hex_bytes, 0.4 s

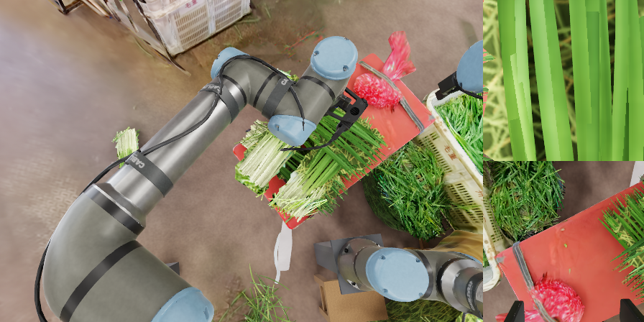R 517 617 326, -1 100 0, -99 -1 -17, 87. L 196 706 296, 16 99 2, -64 12 -76, 88. Camera 1329, -2 97 25, 100 2 0

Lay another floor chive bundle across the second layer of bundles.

8008008008008008000107C37B780468F64881A000
